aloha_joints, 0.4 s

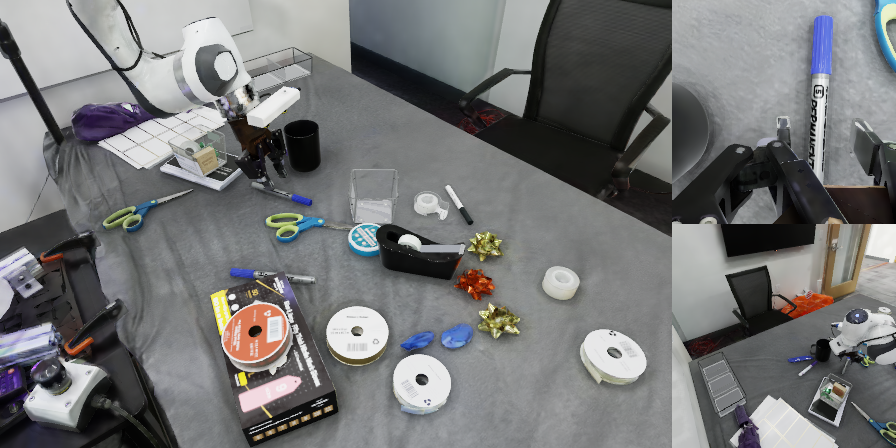R joints 12 36 -5 -119 -40 155 -73, 589 39 42, 14 -30 -94, -90 -44 1, 48. Camera 264 -724 629, 40 63 -67, 82 -57 -6
[0.208, 0.620, -0.091, -2.071, -0.699, 2.703, -1.278, 0.55]

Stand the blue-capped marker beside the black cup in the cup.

[-0.172, 0.640, 0.204, -2.012, -0.356, 2.638, -1.736, 0.54]
